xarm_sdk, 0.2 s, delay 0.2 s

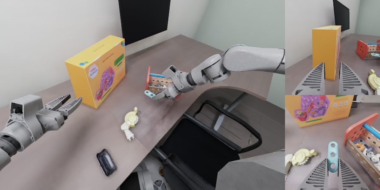R 463 -194 132, 40 37 -84, 65 -76 -2, 31. L 417 211 216, 87 -34 -35, -37 -93 0, 47. Base. Head -12 48. Camera 48 11 625, 65 -19 -74, -19 -98 9
right.set_servo_cartesian([463.0, -193.8, 132.1, -178.3, -32.8, 39.4])
right.set_gripper_position(220)
left.set_servo_cartesian([417.3, 211.4, 215.7, -179.7, -69.6, -21.8])
left.set_gripper_position(330)
base.move(0.0, 0.0, 0.0)
head.move(-11.7, 48.3)

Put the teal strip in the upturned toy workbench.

right.set_servo_cartesian([500.3, -213.2, 148.3, -179.3, -32.5, 15.2])
right.set_gripper_position(178)
left.set_servo_cartesian([417.3, 211.4, 215.8, -179.4, -69.6, -22.1])
left.set_gripper_position(341)
